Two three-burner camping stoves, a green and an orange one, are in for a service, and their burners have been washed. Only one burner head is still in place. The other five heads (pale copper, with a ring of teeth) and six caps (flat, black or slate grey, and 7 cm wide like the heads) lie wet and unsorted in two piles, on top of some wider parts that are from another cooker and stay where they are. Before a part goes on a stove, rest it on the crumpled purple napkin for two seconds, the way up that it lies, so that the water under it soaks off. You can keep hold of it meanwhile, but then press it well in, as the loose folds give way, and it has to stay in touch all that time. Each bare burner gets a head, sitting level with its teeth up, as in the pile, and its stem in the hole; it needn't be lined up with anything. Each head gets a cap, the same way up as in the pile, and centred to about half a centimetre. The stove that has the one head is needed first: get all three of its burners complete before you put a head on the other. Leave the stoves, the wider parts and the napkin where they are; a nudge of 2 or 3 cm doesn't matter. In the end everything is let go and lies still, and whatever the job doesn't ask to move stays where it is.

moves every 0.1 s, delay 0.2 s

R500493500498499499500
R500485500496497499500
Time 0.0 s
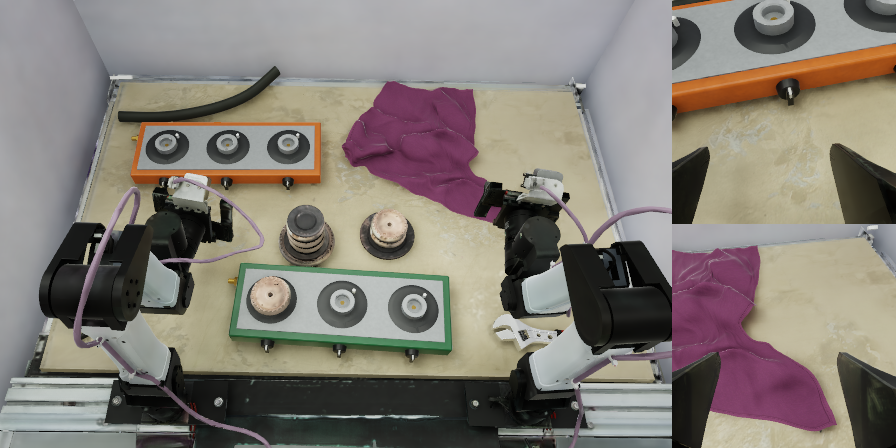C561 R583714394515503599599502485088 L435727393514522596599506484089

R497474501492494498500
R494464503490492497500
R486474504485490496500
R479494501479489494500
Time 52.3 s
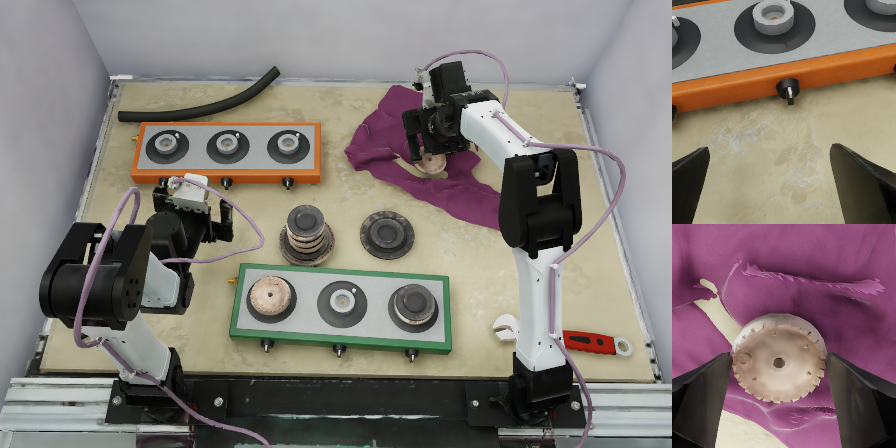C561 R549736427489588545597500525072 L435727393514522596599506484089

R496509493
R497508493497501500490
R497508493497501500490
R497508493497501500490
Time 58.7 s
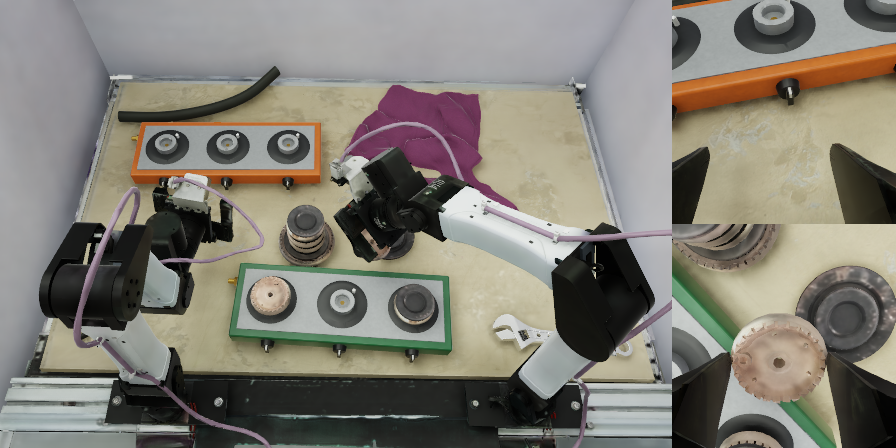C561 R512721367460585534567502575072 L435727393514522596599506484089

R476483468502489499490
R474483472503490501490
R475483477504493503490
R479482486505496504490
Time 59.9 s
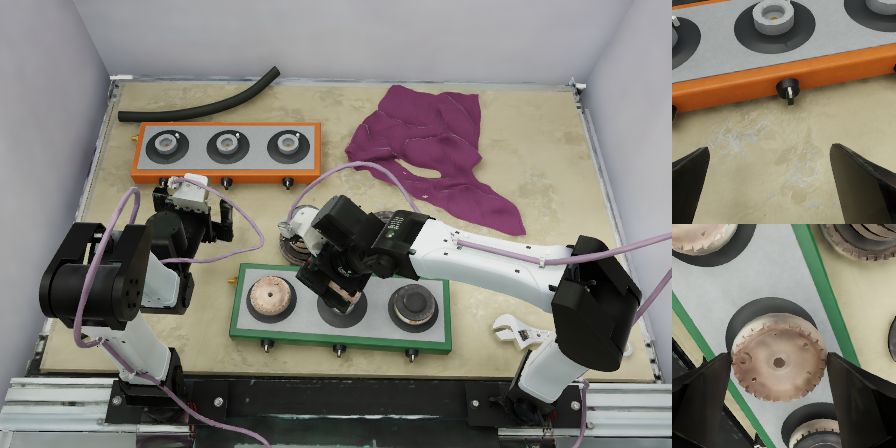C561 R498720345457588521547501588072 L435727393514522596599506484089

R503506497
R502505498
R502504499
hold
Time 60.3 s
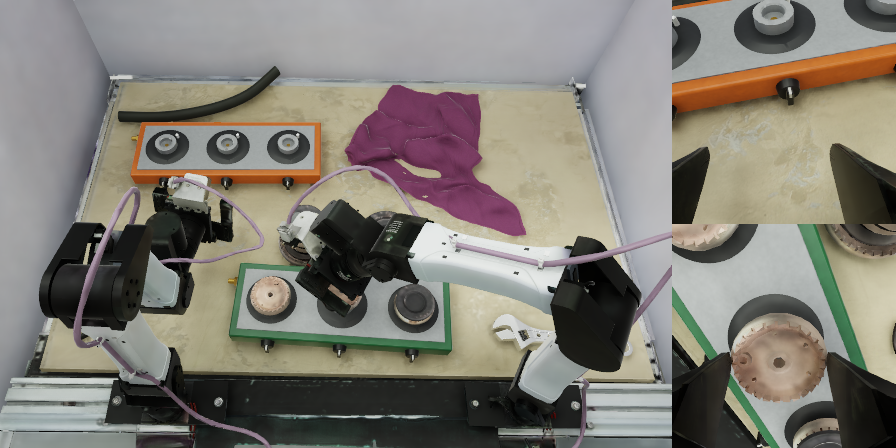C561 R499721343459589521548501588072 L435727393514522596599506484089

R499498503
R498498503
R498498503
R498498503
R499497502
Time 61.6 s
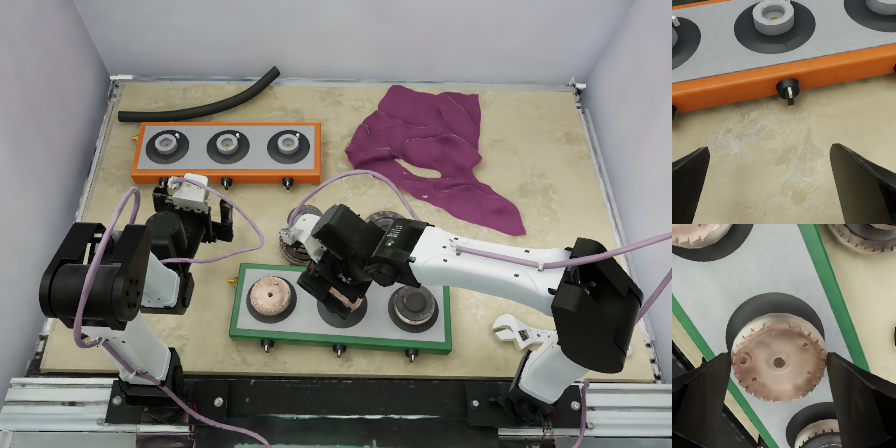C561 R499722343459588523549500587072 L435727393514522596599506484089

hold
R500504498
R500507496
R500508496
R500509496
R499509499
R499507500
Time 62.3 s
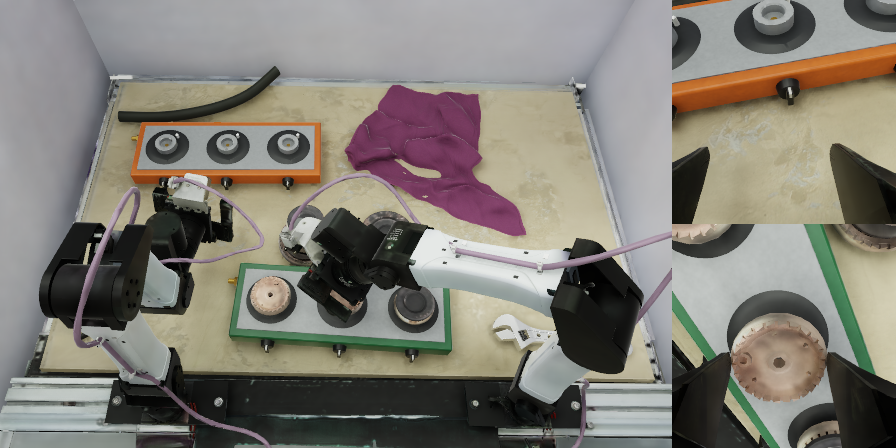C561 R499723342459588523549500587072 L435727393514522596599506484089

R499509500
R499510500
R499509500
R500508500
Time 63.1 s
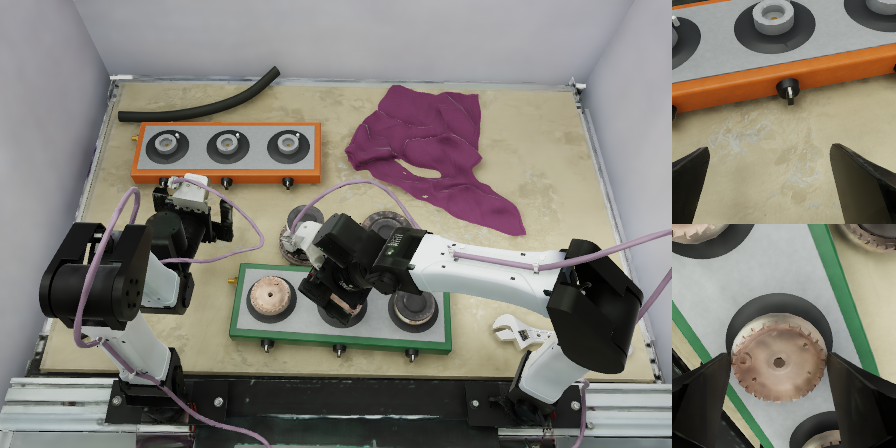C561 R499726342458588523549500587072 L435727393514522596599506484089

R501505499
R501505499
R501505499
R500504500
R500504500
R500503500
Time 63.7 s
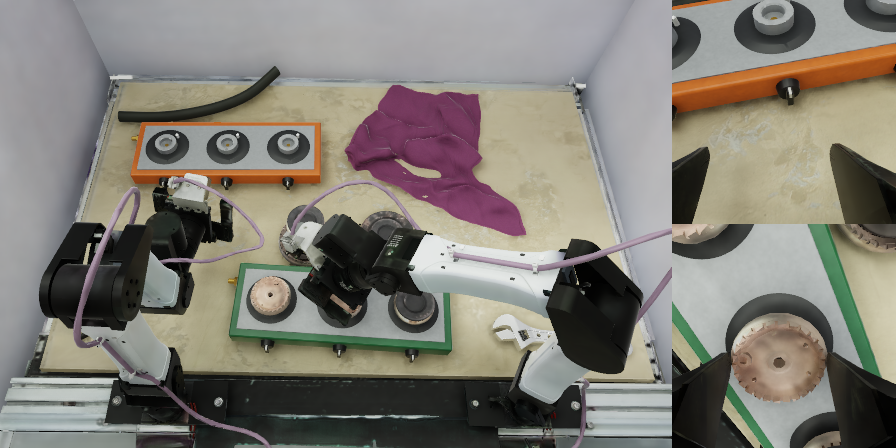C561 R499726342458588523549500587072 L435727393514522596599506484089

hold
hold
R500500500499500499516
R500500500499500499516
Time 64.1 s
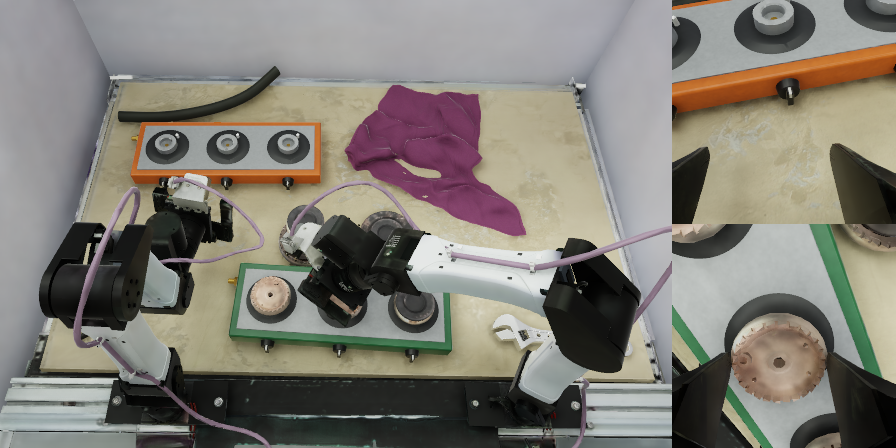C561 R499727342459588523549500587072 L435727393514522596599506484089

R500500500499500499515
hold
R499497500
R499496500
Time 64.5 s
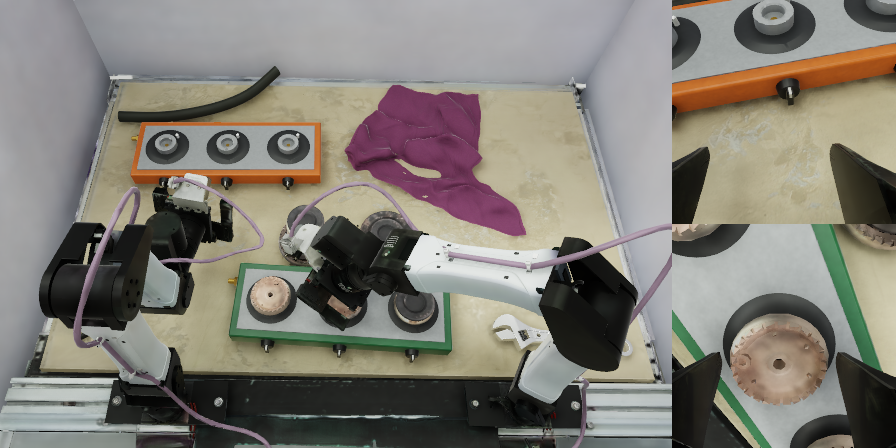C561 R499728342460589523549500587086 L435727393514522596599506484089

R499496500
R499489501
R499483501500502501500
R502473504500505500500
R505466507500508500500
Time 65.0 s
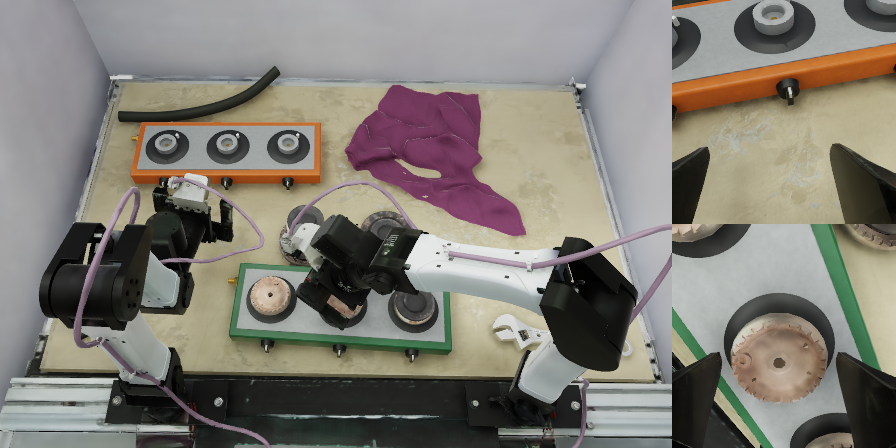C561 R499727342460589523549500587087 L435727393514522596599506484089

R512470519500510500500
R519478529500512500500
R526489537500514499500
R528494540500514499500
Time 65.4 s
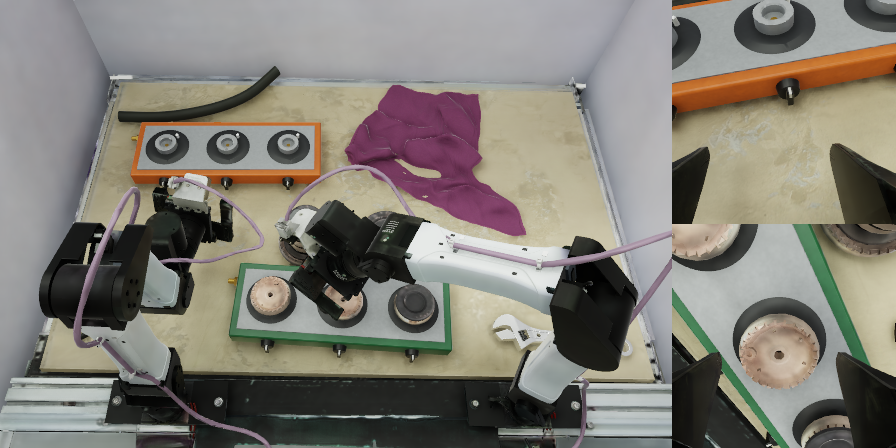C561 R498719345460588524553501585087 L435727393514522596599506484089

R520493542502512501500
R512494545504511504500
R506496536504508503500
R504500538505508504500
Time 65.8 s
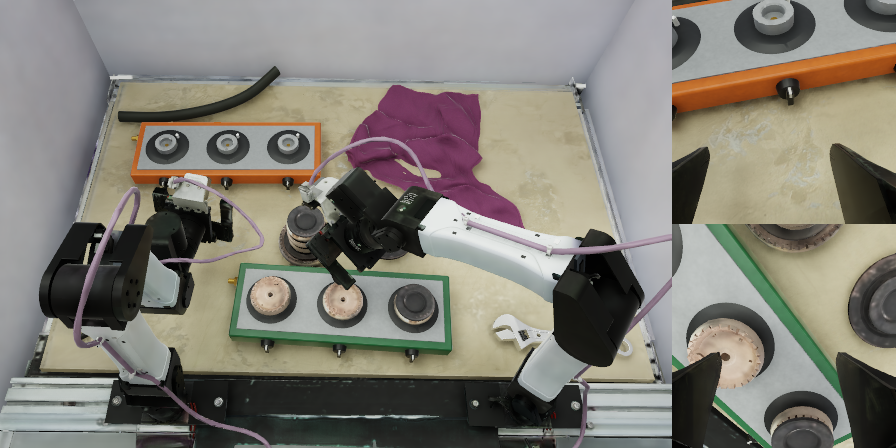C561 R505717357464588530566501576087 L435727393514522596599506484089

R502501542506508505500
R500499539506507506500
R505504542506508505500
R508508541505508504500
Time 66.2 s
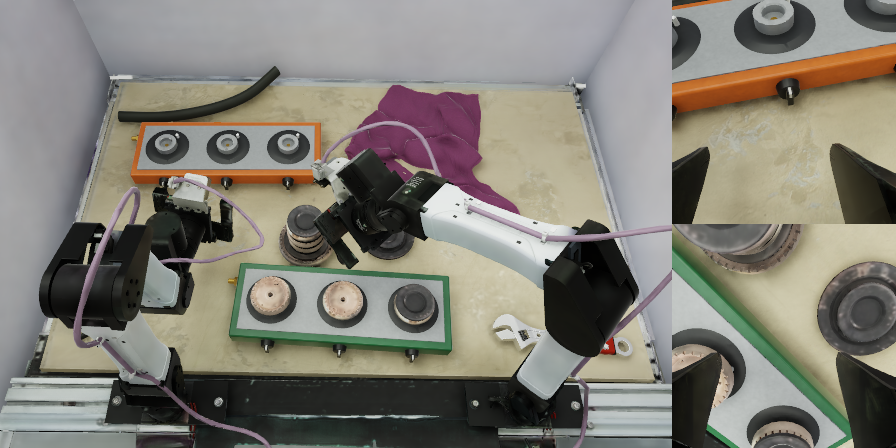C561 R508718366466587535572501569087 L435727393514522596599506484089

R511514543504509503500
R514518544503510502500
R514520542503509502500
R512519539504508502500
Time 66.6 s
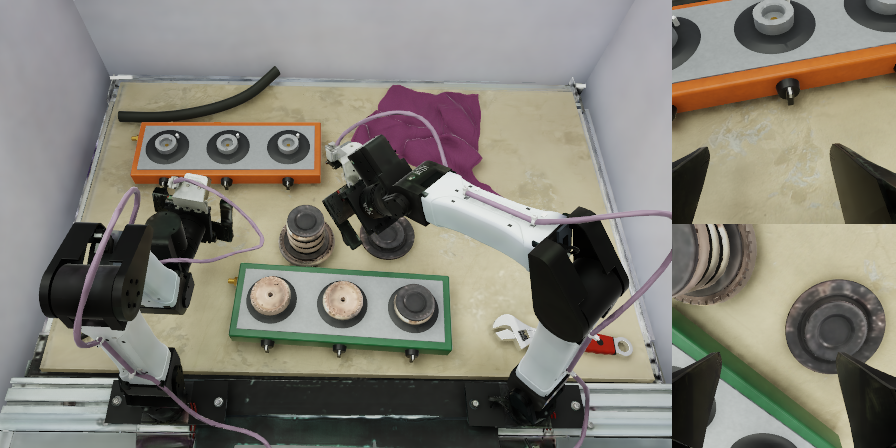C561 R512722377468586539579501562087 L435727393514522596599506484089

R507511531505505503500
R507511520503503501500
R509511510501501500500
R511514505500501499500
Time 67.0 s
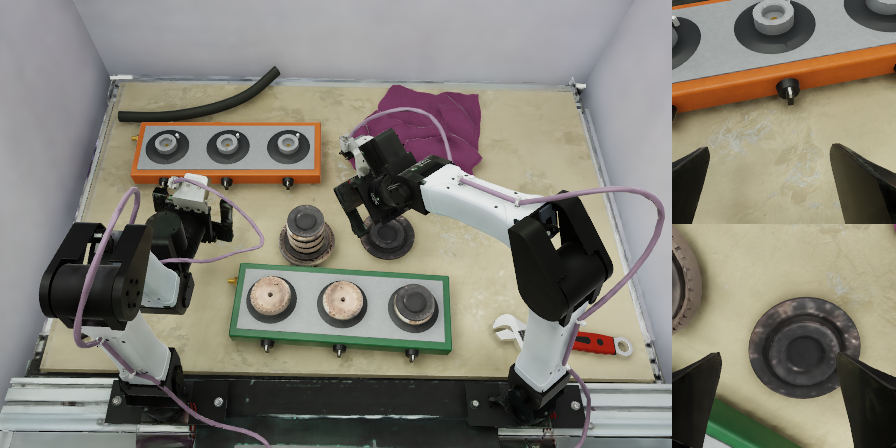C561 R516729385472587541583501555087 L435727393514522596599506484089

R513516502499501498500
R514518499498500498500
R513519496497499497500
R513519495497499497500
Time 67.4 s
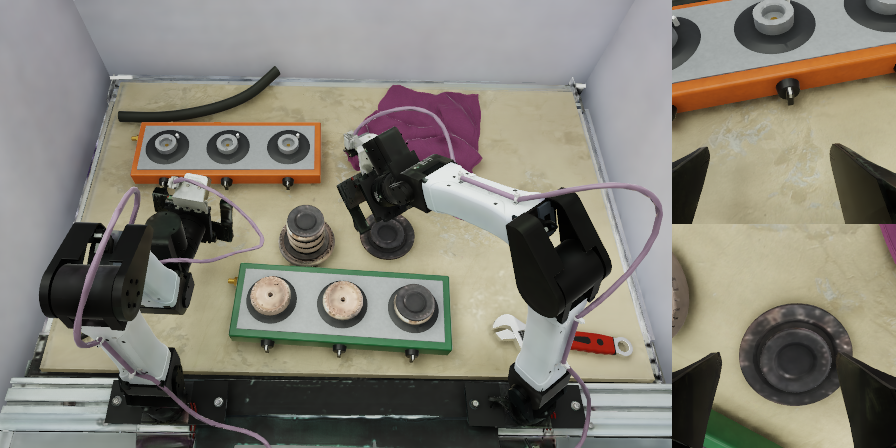C561 R518731387473587542585501553087 L435727393514522596599506484089

R512518495497499497500
R513517494497498497500
R513517495497498497500
R512515495498498498500
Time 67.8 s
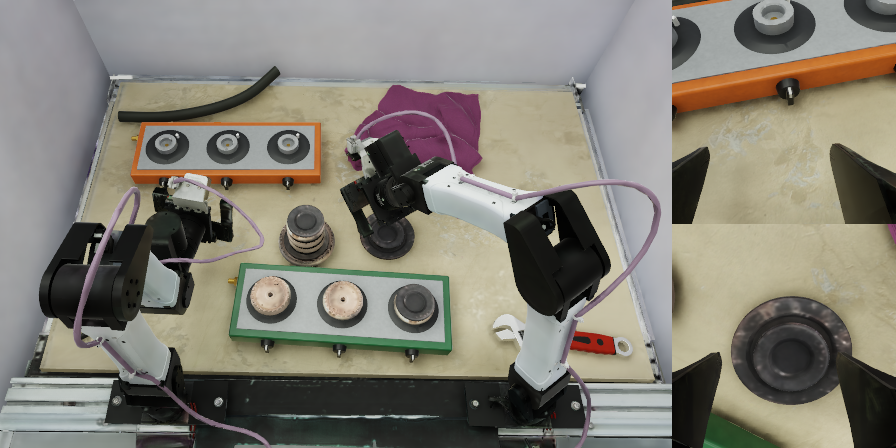C561 R520733386474588540585501553087 L435727393514522596599506484089

R509514496498498498500
R507512496
R506510498
R505509498
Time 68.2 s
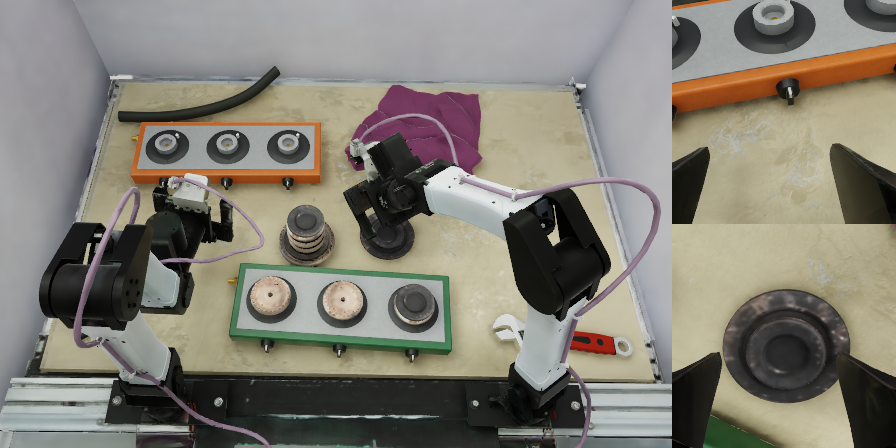C561 R522735385476589539585500552087 L435727393514522596599506484089

R505509498
R505508498
R504506498
R502502500
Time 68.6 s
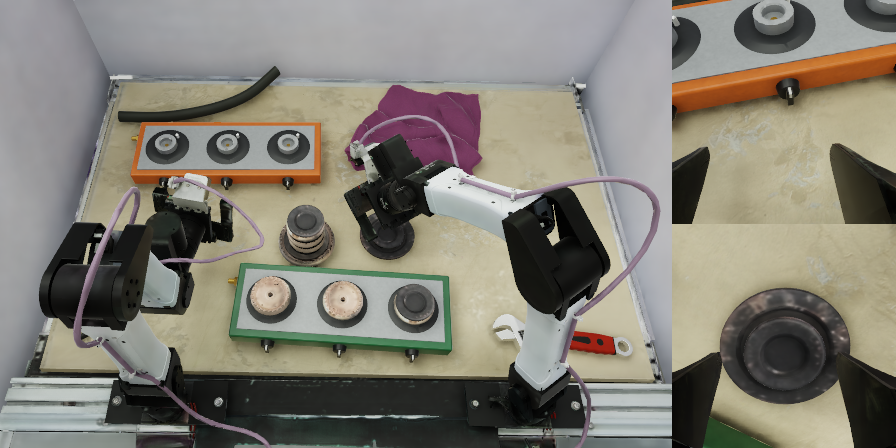C561 R522736385476589538585500553087 L435727393514522596599506484089

hold
hold
hold
hold
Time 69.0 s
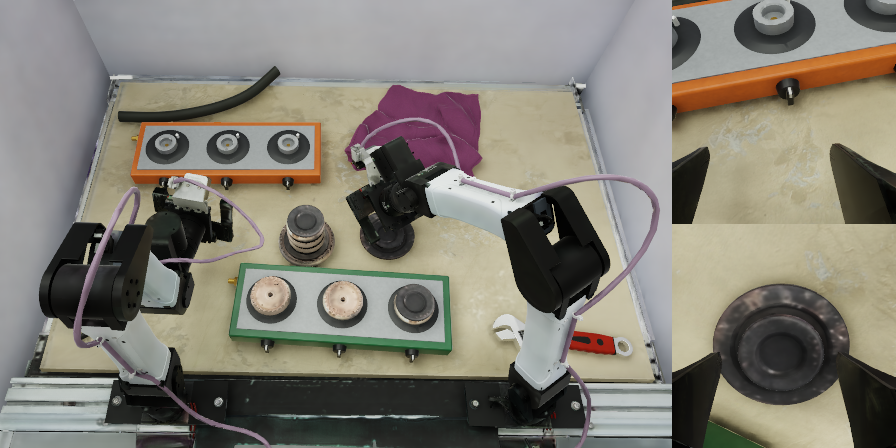C561 R523738384476590537584500554087 L435727393514522596599506484089

R500502500
R501505500
R501506500
R502509499
R502510499
R501508499
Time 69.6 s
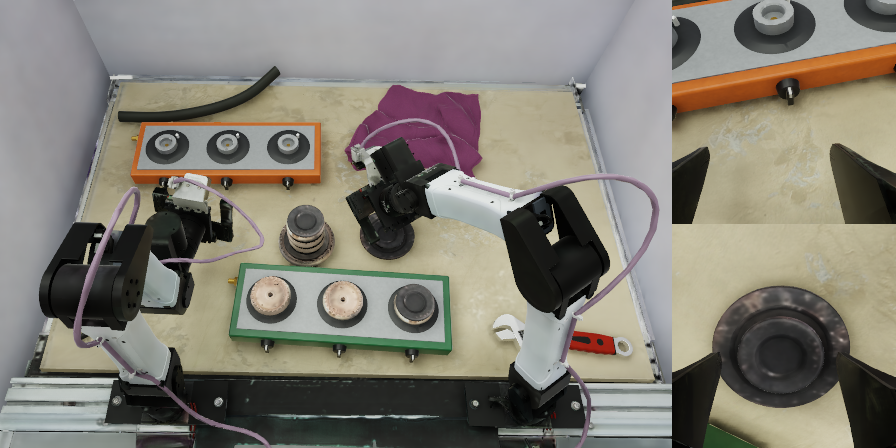C561 R523738385476589538584500554087 L435727393514522596599506484089

R501505500
R500502501
hold
hold
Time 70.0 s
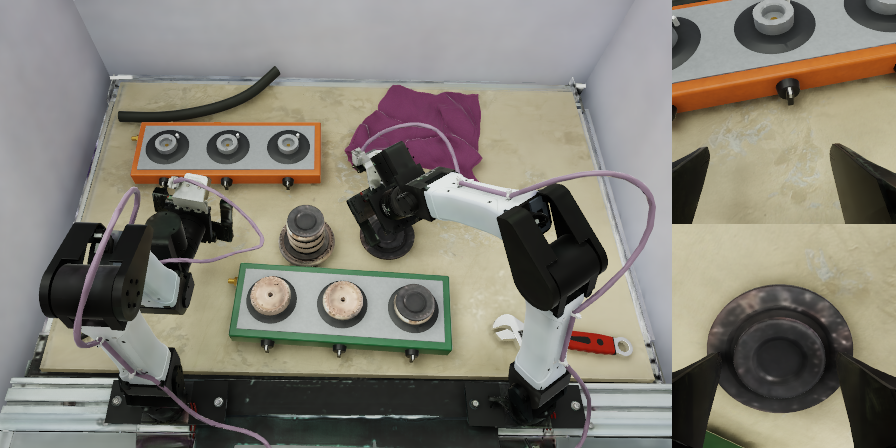C561 R524740384476589538584500554087 L435727393514522596599506484089

hold
hold
R501501499500500500469
R500501499500500500469
R500500499500500500478
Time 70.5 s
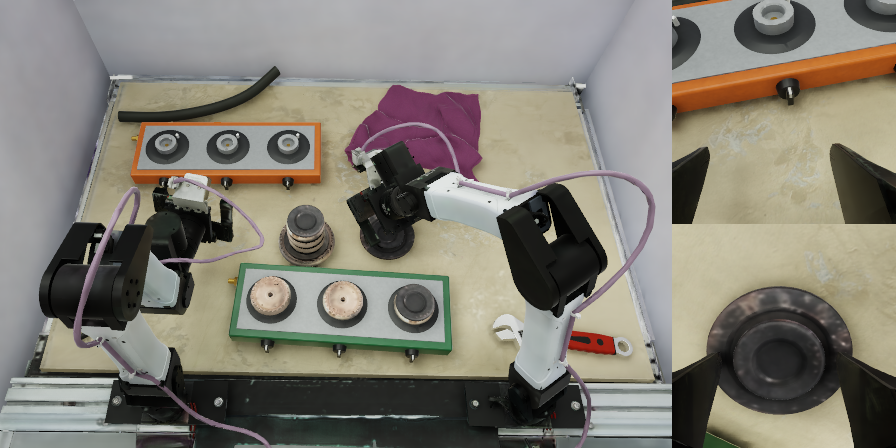C561 R523741385476589538584500554083 L435727393514522596599506484089

R500500499500500500488
R500500499500500500488
R500500499500500500488
R500493499
R500486499
R502473502
R504461505
R510456517500503500490
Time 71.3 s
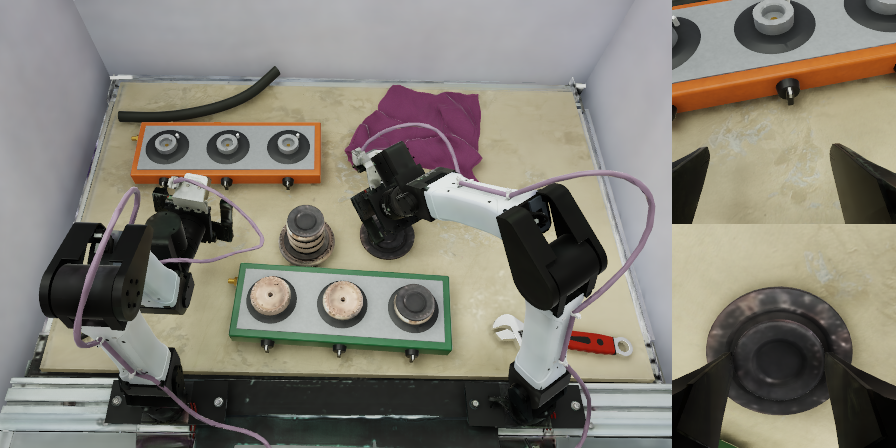C561 R524741384476589538584500554068 L435727393514522596599506484089

R514453530502505501490
R519458538504507502490
R522467538502508501490
R523479535500508500490
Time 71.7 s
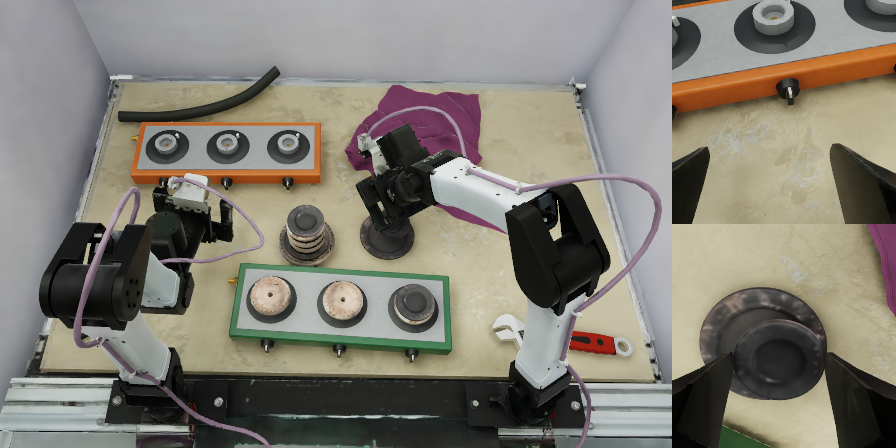C561 R527733389478590537586500551068 L435727393514522596599506484089

R521486534499509499490
R521491534499509499490
R522491535499509500490
R522489538500510500490
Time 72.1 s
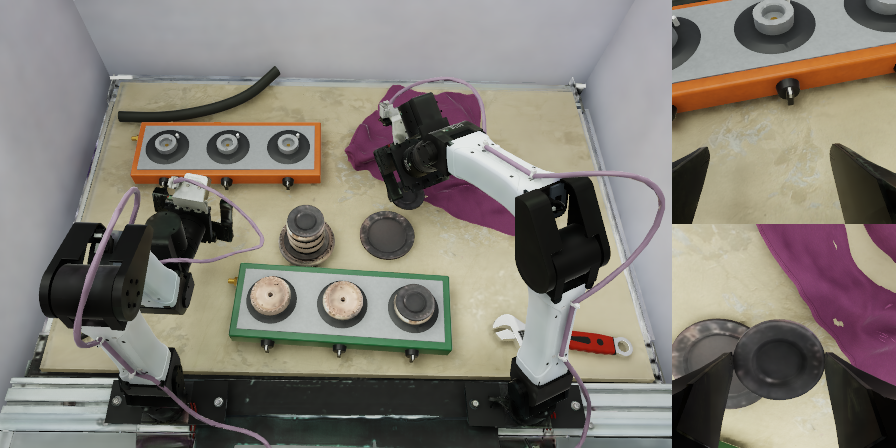C561 R534728401481589541591500542068 L435727393514522596599506484089

R523489539500511500490
R522489538500510500490
R522490537500510500490
R518494539503509501490
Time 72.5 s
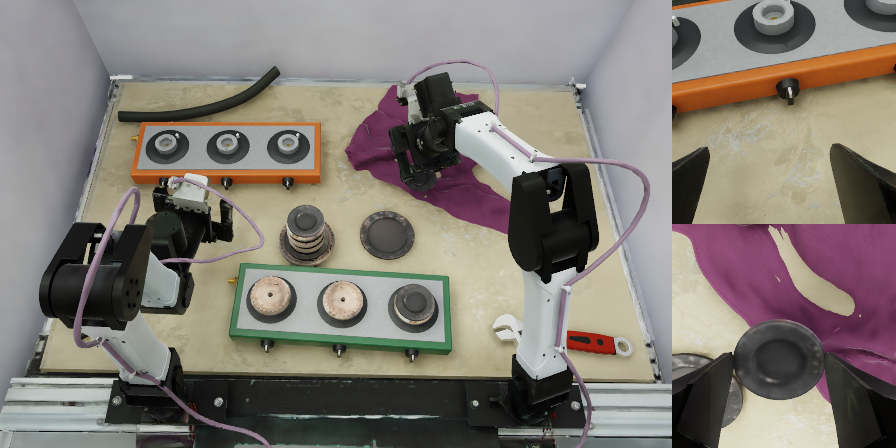C561 R542729413485589542594500533068 L435727393514522596599506484089

R514497538505507502490
R508497529505505502490
R501501521505503501490
R495502517506502502490
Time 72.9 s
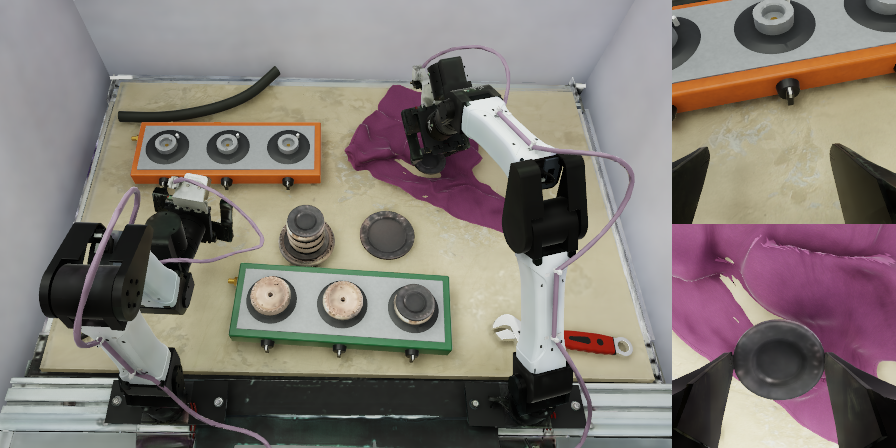C561 R548731424488589544596500526068 L435727393514522596599506484089

R493500515506501502490
R494502510504501501490
R495507503
R496509499499501500490
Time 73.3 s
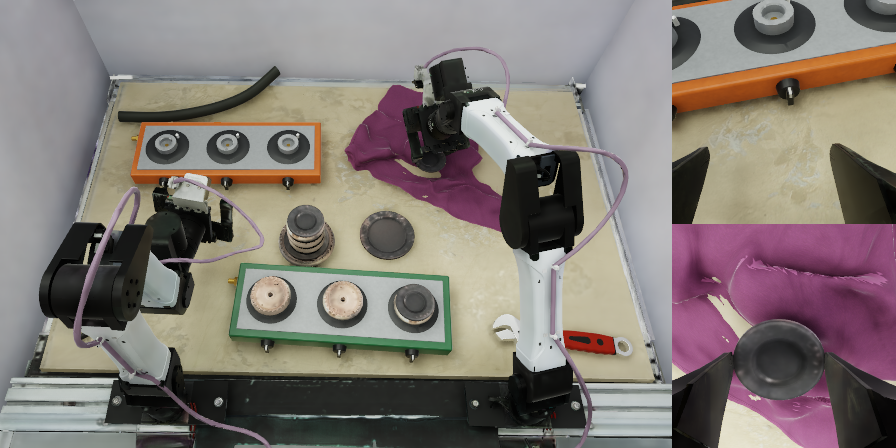C561 R549733427488588546597500526068 L435727393514522596599506484089

R496507498
R496504500
R496505498499501500490
R496507497
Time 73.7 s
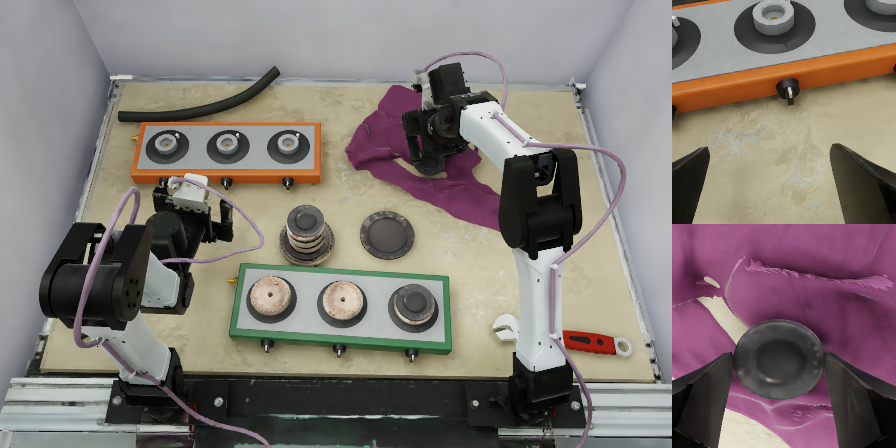C561 R549736427488588545597500526068 L435727393514522596599506484089

R497509496497501500490
R497508496497501499490
R497507495497501499490
R496507495497501499490
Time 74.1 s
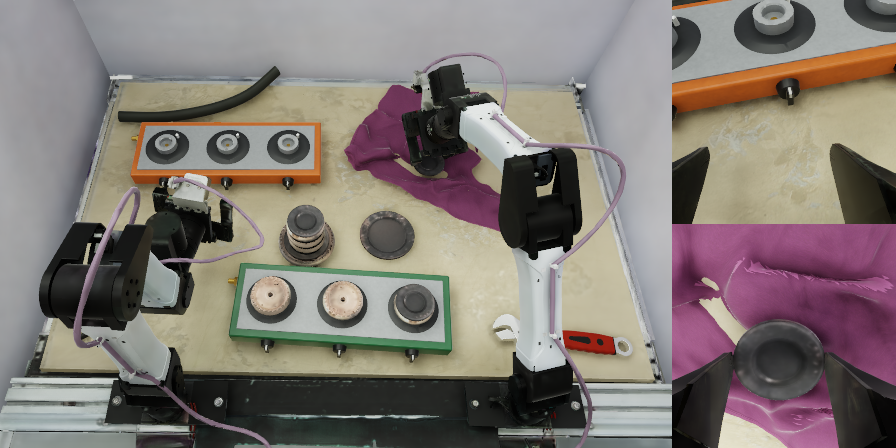C561 R549737427488588545597500526068 L435727393514522596599506484089

R498507495497502500490
R498507496497502500490
R498507495497502500490
R498506496497502500490
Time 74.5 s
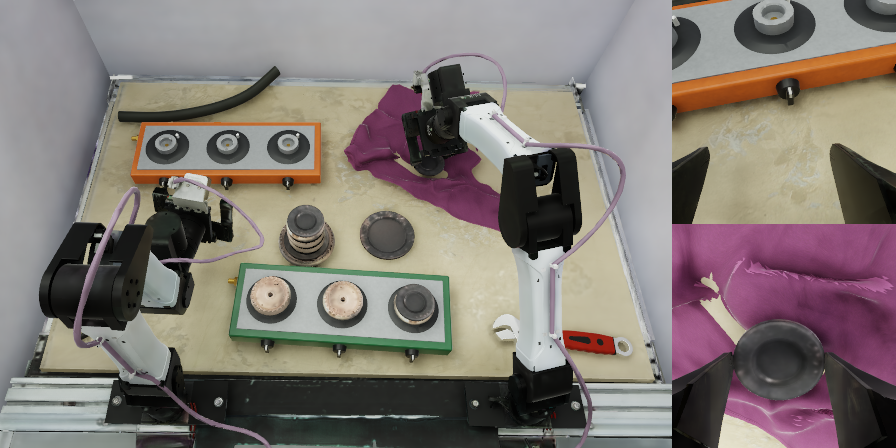C561 R549737427488588545597500525068 L435727393514522596599506484089

R498506496497501500490
R498506495
R498505495
R498505496
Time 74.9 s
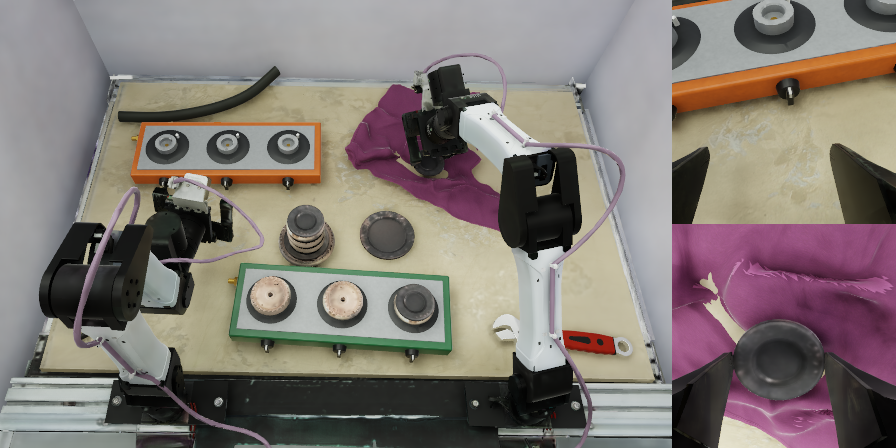C561 R549737427489588546597500524068 L435727393514522596599506484089

R498505496
R498505496
R499504496
R499504496
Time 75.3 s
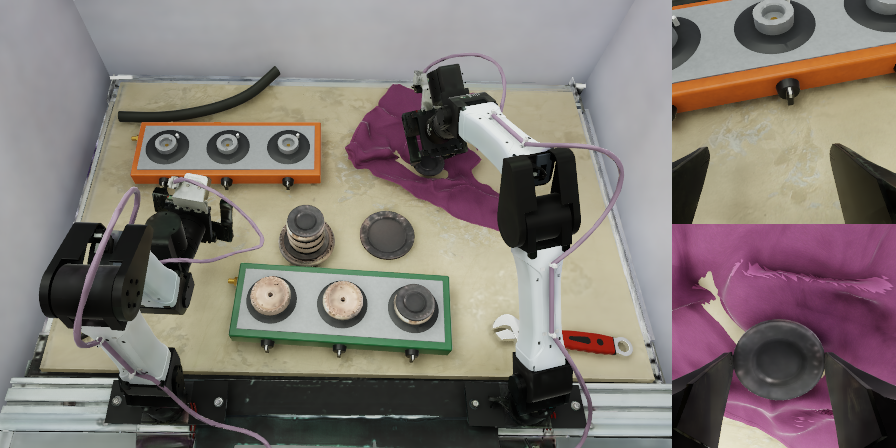C561 R549737427489589545597500524068 L435727393514522596599506484089

R499504496
R499504496
R499504496
R498504496
R498504496
R499504496
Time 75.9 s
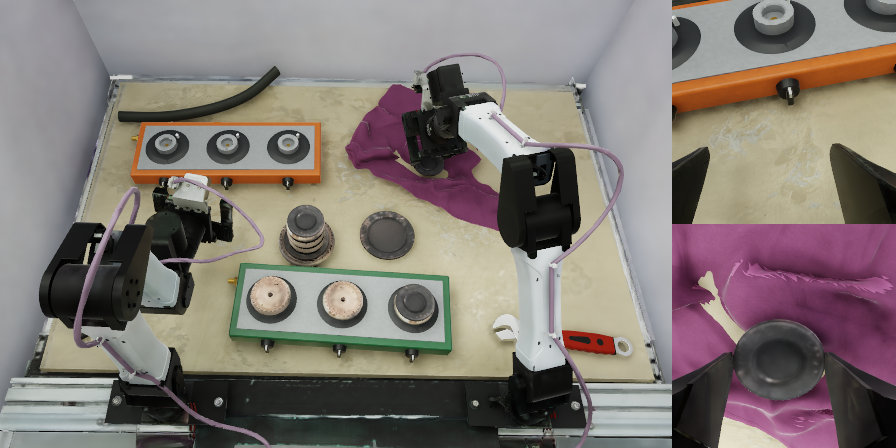C561 R549737427489589545597500524068 L435727393514522596599506484089

R499504496
R499504496
R499504496
R498504496
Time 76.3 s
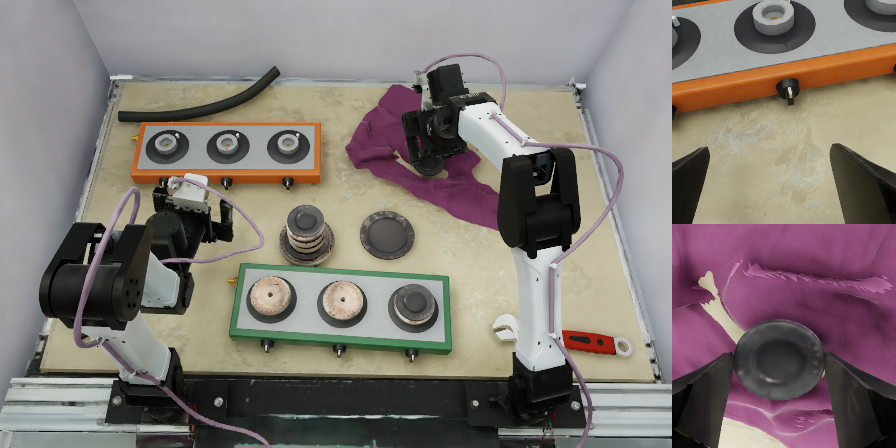C561 R549737427489589545597500524068 L435727393514522596599506484089

R499504496
R499504496
R499504496
R499504496
